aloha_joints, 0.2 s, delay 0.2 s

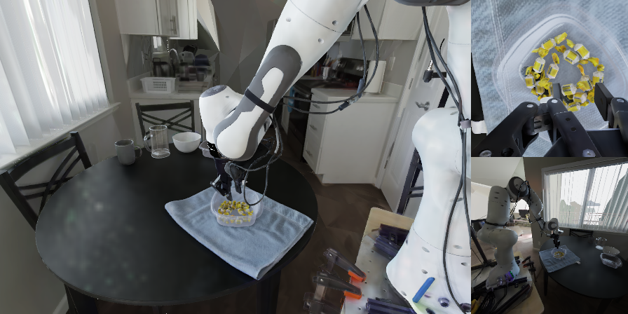R joints 42 21 -35 -132 -2 145 22, 514 13 118, -3 -25 -97, 19 95 -25, 35. Camera 139 569 548, 51 -76 -41, -83 -56 2
[0.729, 0.367, -0.613, -2.302, -0.040, 2.538, 0.383, 0.41]

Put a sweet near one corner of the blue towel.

[0.689, 0.451, -0.622, -2.168, 0.044, 2.400, 0.518, 0.42]
